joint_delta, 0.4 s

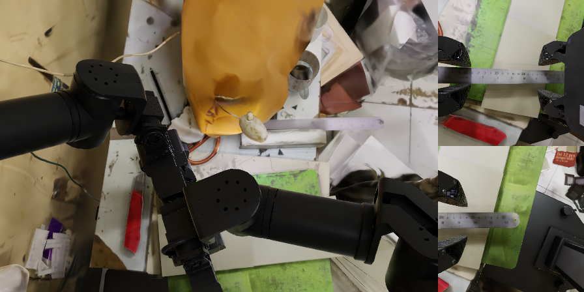R joints -61 -25 94 -102 31 -33 84, 236 -20 74, -14 -6 -99, -40 92 0, 45. L joints 91 162 50 -73 19 -22 -54, 362 34 72, -36 -17 -92, -41 91 0, 26. Camera 245 -57 1001, 23 1 -97, 6 -100 0

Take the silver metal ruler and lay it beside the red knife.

R491464478417496565543501 L500499499502498497499474
